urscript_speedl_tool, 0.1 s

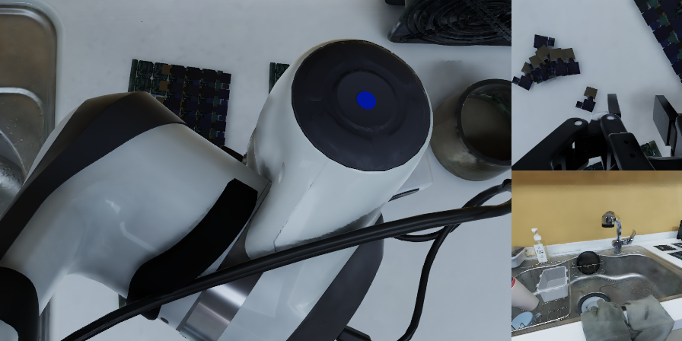R 94 651 114, 2 100 2, -87 1 49, 32. Camera 699, 12 97 23, 99 -12 0

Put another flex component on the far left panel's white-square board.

speedl(in_tool([-0.027, -0.048, 0.010, 0.01, 0.00, 0.34]), a=5)
rq_move(163)
